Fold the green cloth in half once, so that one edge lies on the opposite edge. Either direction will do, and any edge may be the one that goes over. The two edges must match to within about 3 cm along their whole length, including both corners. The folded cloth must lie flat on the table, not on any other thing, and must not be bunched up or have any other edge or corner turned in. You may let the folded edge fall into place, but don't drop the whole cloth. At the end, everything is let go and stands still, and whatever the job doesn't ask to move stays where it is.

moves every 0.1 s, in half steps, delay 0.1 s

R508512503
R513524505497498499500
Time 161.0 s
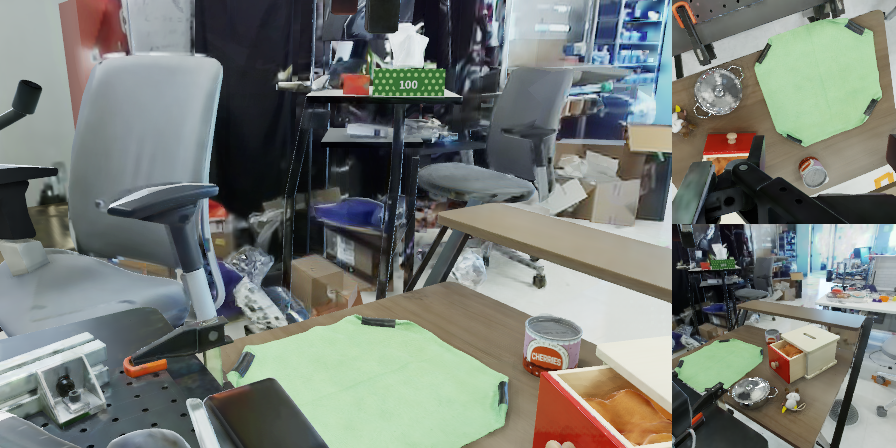C515 R504495360496598519474481595089e404393301

R534558513495494498500
R554588522494488496500
R572626527491484495500
R581652529489480494500
R587668531487478495482
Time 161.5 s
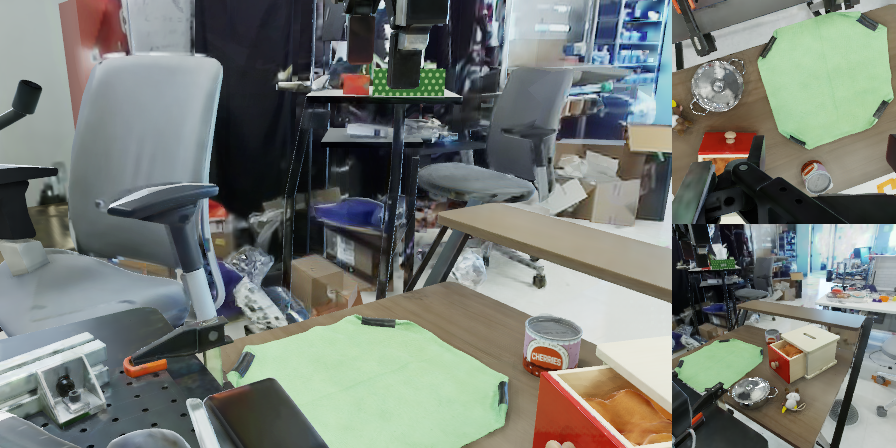C515 R510510363496599515469484594089e416393308

R588672530487478495482
R584676530484476494466
R579676528484476494476
R569678526486476493471
R563680522486476493480
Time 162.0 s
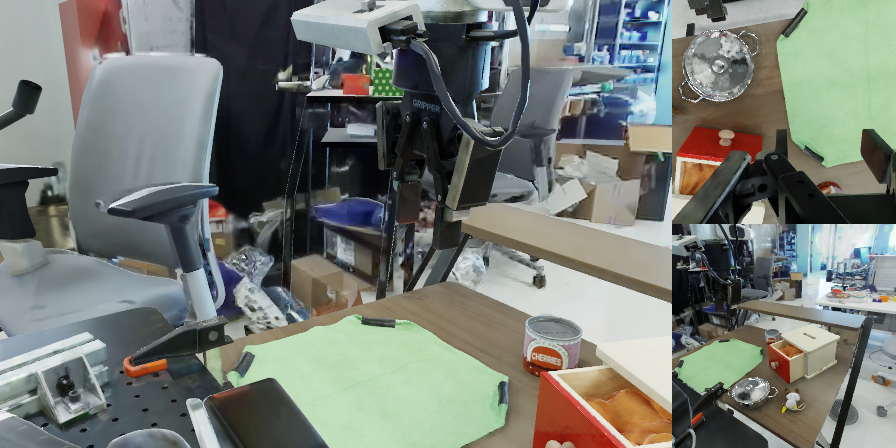C515 R521542367497600506457493590049e442400324

R552670518488478492487
R544660515490480493500
R536622512493484494500
R531588510498490495500
R528548509500492496500
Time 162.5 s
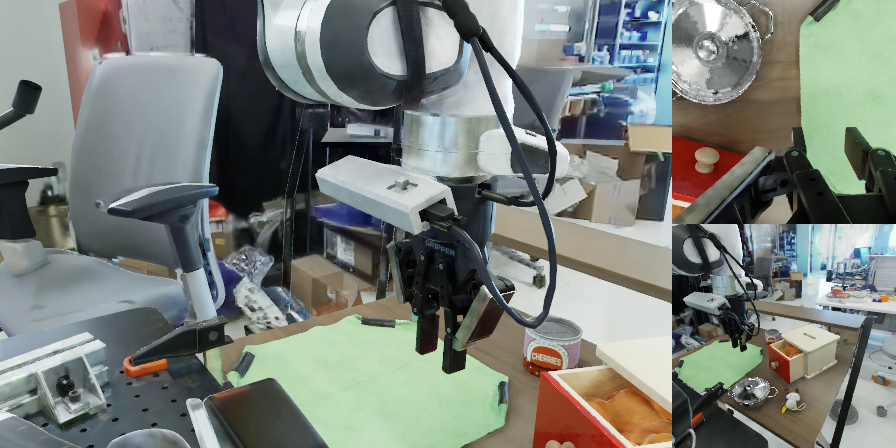C515 R524569368498600500449499586036e460413336

R524518509500494496500
R521502508502496495500
R519496507502496495500
R515496504
R513496505
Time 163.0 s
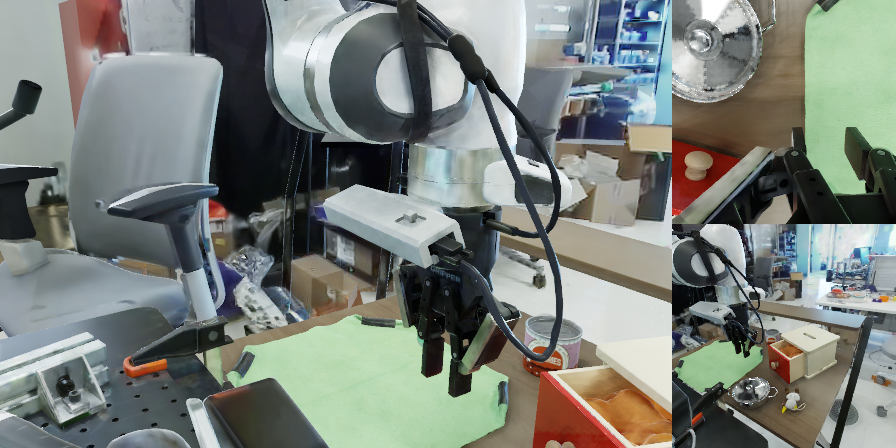C515 R526572369499600500448500586036e463416338

R511498504
R507498501
R504500500
hold
hold
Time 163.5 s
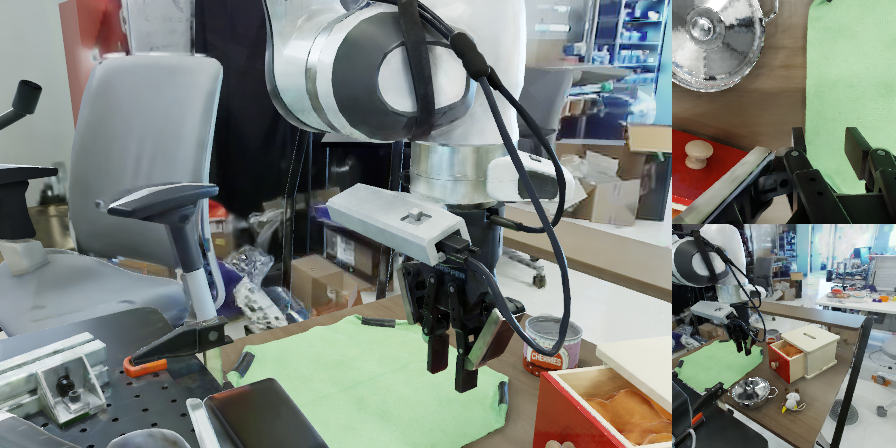C515 R527571369500600500447500585036e463416338

hold
hold
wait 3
R501514502
R501528502
R502562504
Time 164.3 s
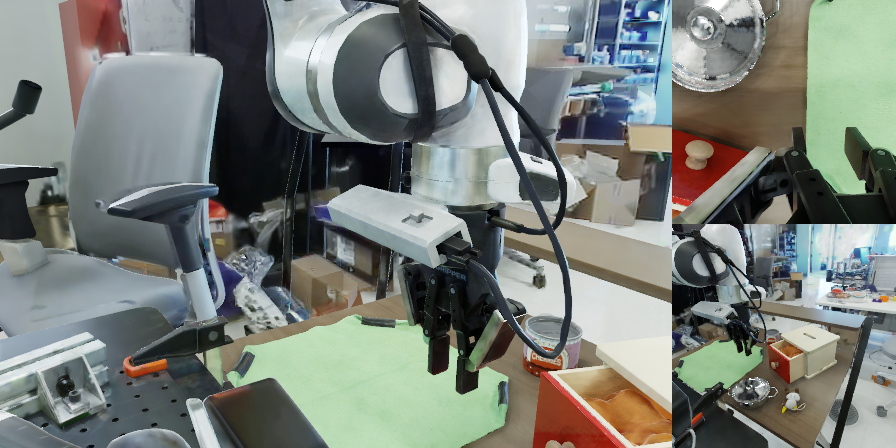C515 R527572369500600500447500585036e464418339

R502590505
R504596505
R506588504
R509566505
R509542505
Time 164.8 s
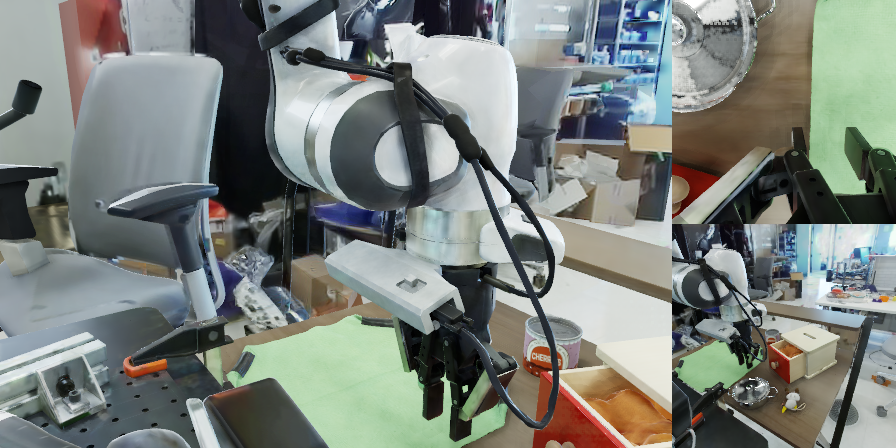C515 R527587369500600500446500584036e470426342

R509522505
R506508504
R503500503
R503498501
R500500500501500502464
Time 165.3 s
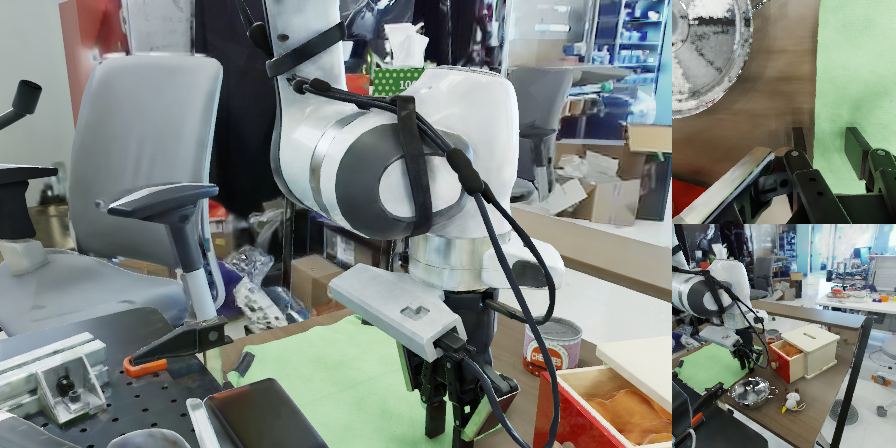C515 R528590370500600500446500584036e473430343

R500500500501500502464
R500502500501500502467
R499502498500500500477
R497502499498500501486
R497502499498500501491
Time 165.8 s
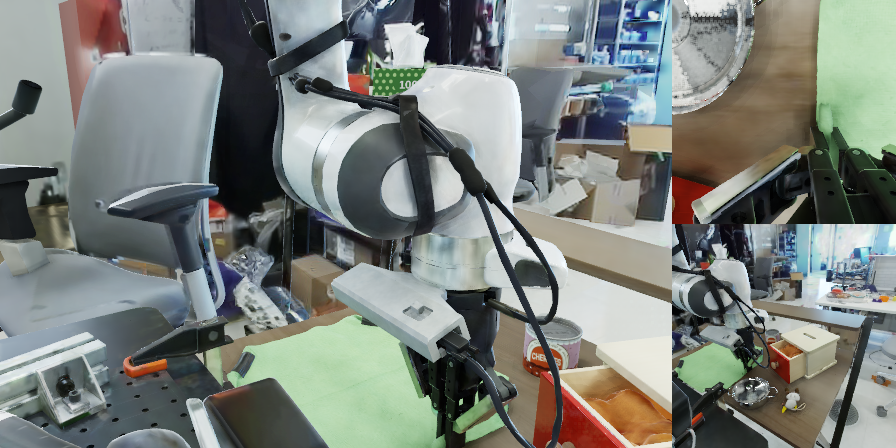C515 R528590370500600500446500584009e473430343

R497502499498500501491
R497502499498500501491
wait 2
R496486500
R496472500
R488434508
R480396514
R460360534
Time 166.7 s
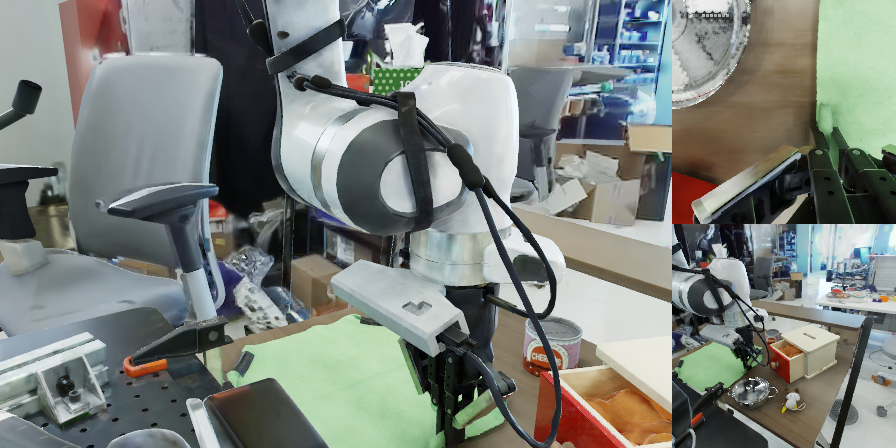C515 R528587372501600500445501584009e469427343

R441338549
R421342571499506503491
R407356584499506503491
R398386595499506503491
R397412597496506502491
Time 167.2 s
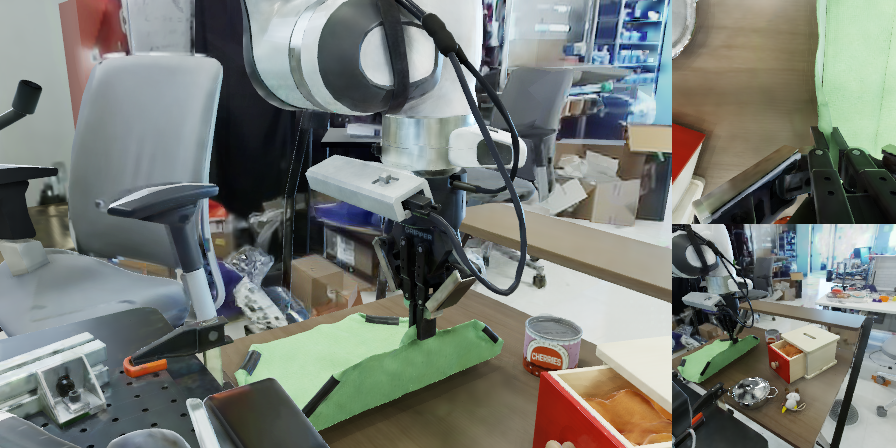C515 R519563389501600502444499583009e456414344

R402446602496506502491
R408470606496506500491
R416502609496506500491
R424526614496504500491
R440562609494504501491
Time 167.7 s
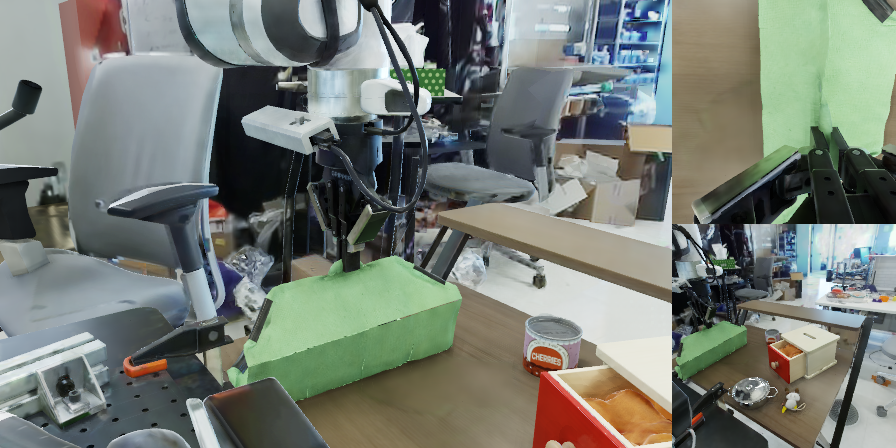C515 R500558413500600503445498583009e446412351

R452592606494504501491
R467616586493504499491
R477630570495506498491
R488618545498506496491
R495602528500504496491
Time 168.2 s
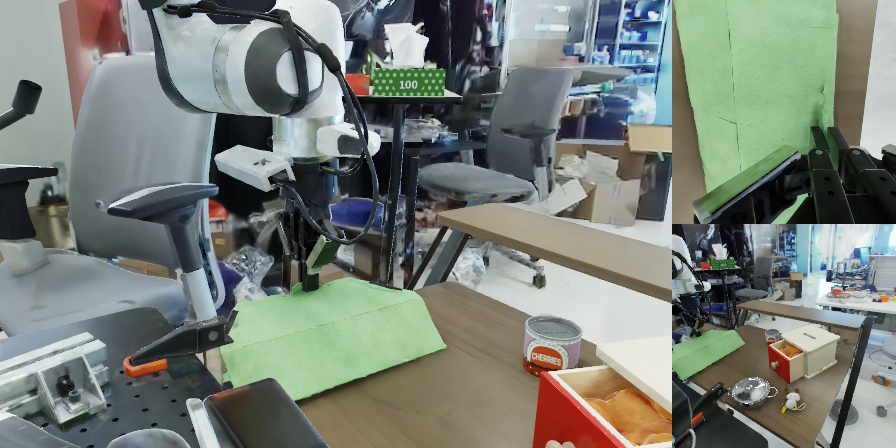C515 R490576428498600500445499583009e447423363

R503572516
R505550511
R505524511501506497491
R505508511501506497491
R505498511
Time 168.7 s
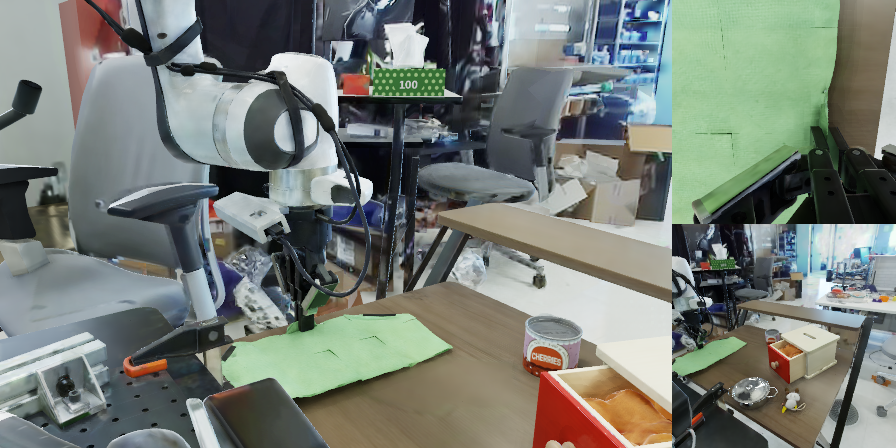C515 R489587429499600499445500584009e449432369

R505496506
R502498505
R502498504
hold
R503498501502502499519
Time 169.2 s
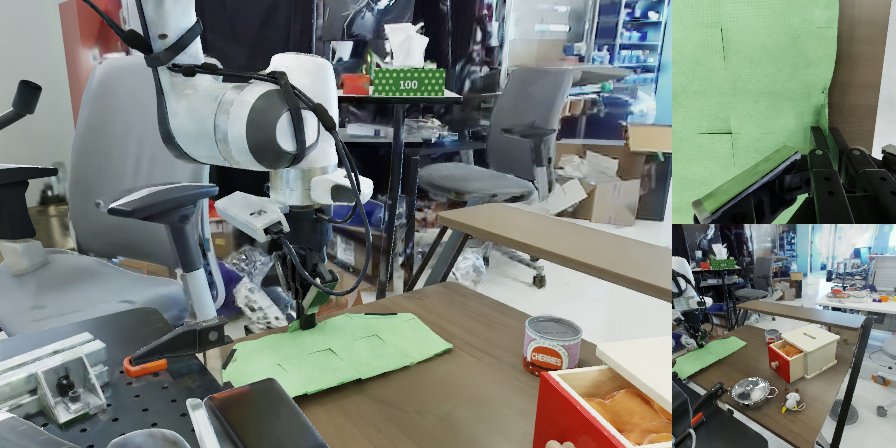C515 R490587430500600499446500584009e449433369

R503498501502500499519
R502484499502500499519
R503470497502500499510
R503428492
R503388488
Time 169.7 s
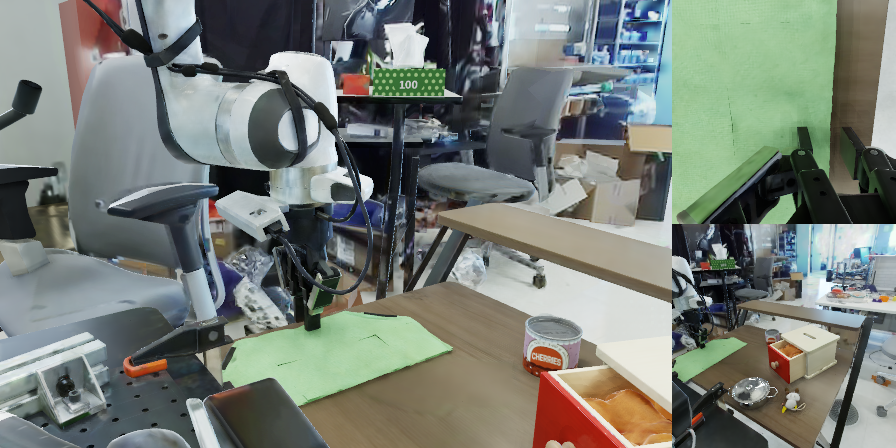C515 R491586431501600500447500585029e449430367

R508352470498500501532
R507328448495500504532
R513328428495498504540
R516338414495498504540
R509376414495496502540
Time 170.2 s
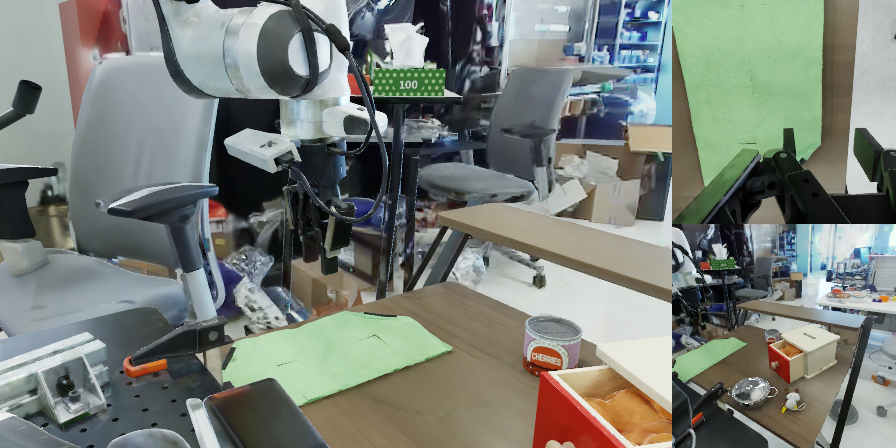C515 R496560429502600503449499586058e446418358

R502410422493494503531
R489448443494494505523
R482474460495494504514
R482488471495494504505
R482492475495494504500
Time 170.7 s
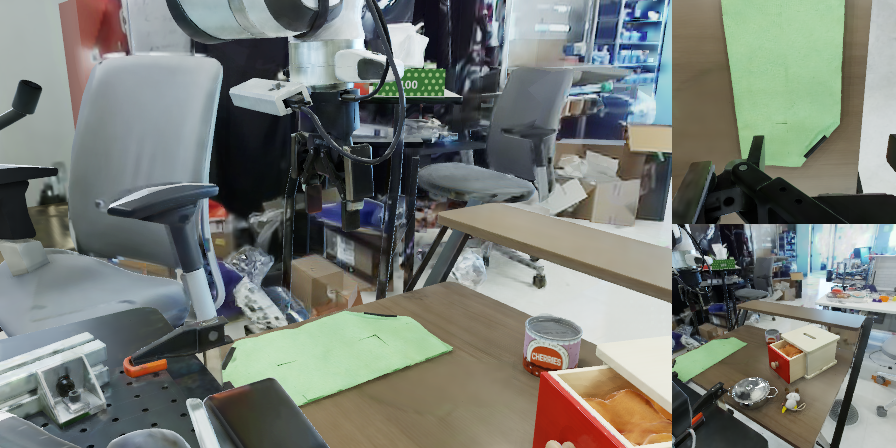C515 R498551422502600502449500586089e443409350

R486490478495494504500
R486488480497494503500
R489488481497494503500
R492488486
R492490493
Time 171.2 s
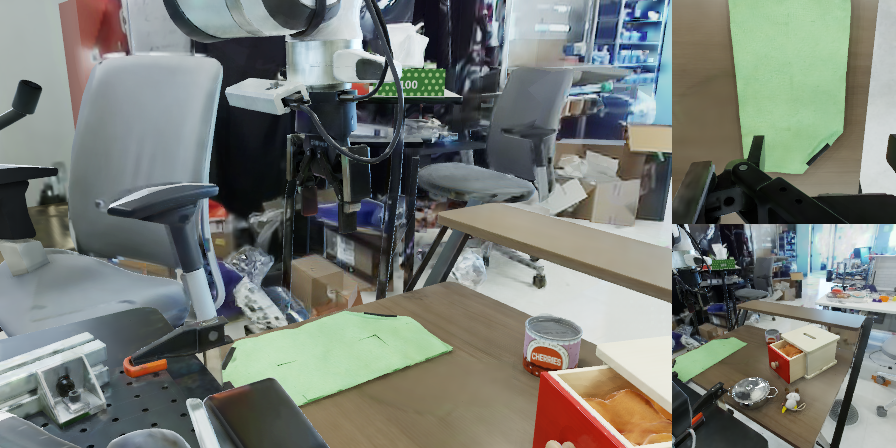C515 R497550419501600500447500585089e442409349

R495496498
R495500502
R497504503
R500504504
R502504504
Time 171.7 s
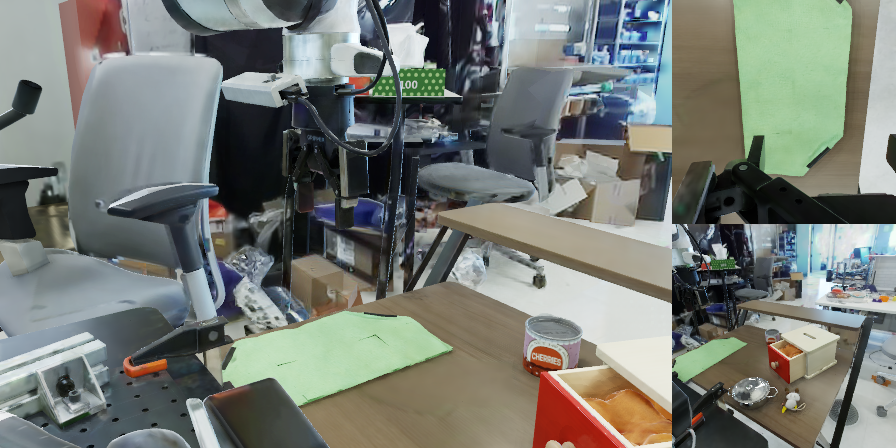C515 R496549419500600500446500584089e441408348

R503504503
R503504503
R502504504
R502504504
R502504504
R502504504
R502504504
R502504504
R502502504
R502502505
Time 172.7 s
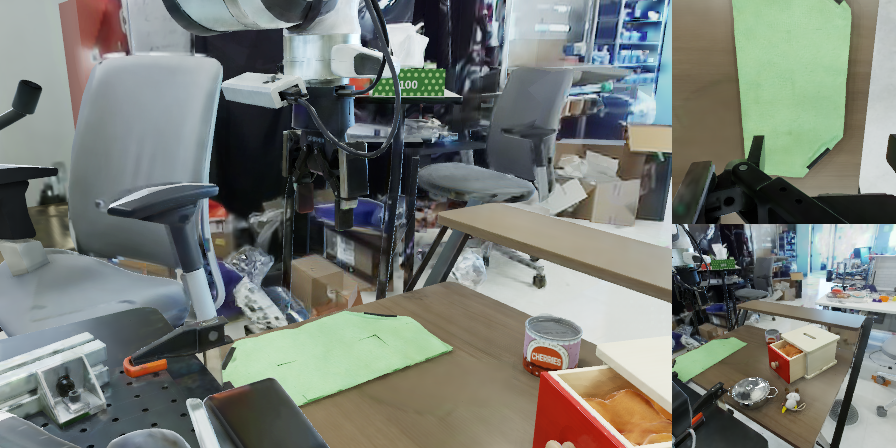C515 R496549419500600500446500584089e441408348

R502500505
R502500505
R502500504
hold
hold
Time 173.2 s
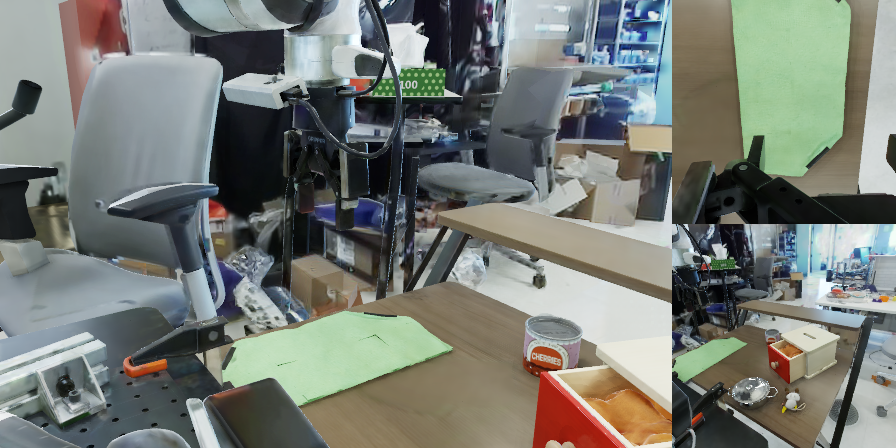C515 R497549419500600500446500584089e441408348

done
